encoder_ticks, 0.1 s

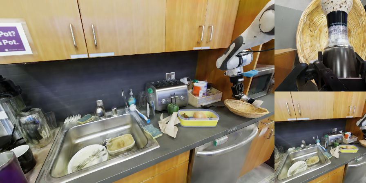R joints 6 22 -41 -113 0 117 -48, 435 -330 123, -31 -8 -95, -23 97 0, 54. Camera -17 600 485, 89 -30 -34, -34 -94 -6
2116,2295,1586,768,2047,3375,1502,54

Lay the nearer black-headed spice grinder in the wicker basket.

2107,2334,1604,773,2069,3406,1492,14
